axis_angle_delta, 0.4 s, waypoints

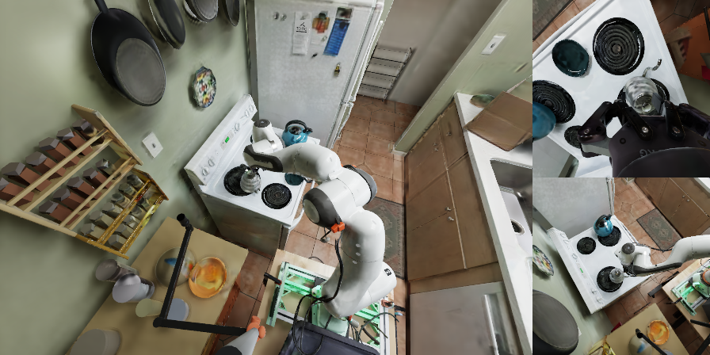R 466 498 200, 1 3 -100, -81 59 1, 56. Camera -166 261 1093, 55 18 -82, 31 -95 0

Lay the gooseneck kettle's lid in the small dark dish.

position: 1.1 7.9 -0.7; rotation: -0.46 0.05 -0.89 4.2; gripper: 5.6
